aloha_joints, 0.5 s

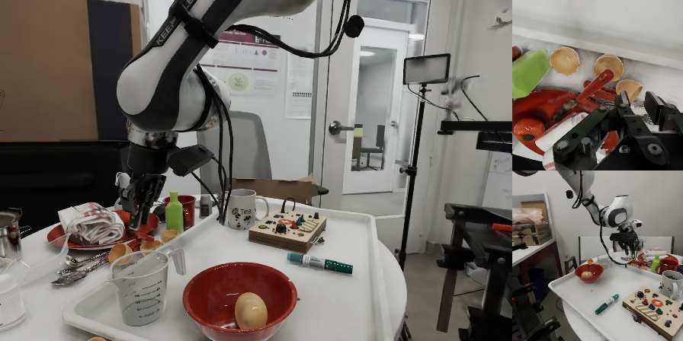R joints 18 63 -16 -77 24 152 -21, 781 76 98, 26 2 -97, -24 97 -5, 23. Camera 344 485 306, 39 -90 -18, -92 -40 2
[0.321, 1.102, -0.280, -1.346, 0.416, 2.659, -0.371, 0.27]

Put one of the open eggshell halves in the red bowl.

[0.306, 1.188, -0.257, -1.301, 0.420, 2.695, -0.370, 0.28]
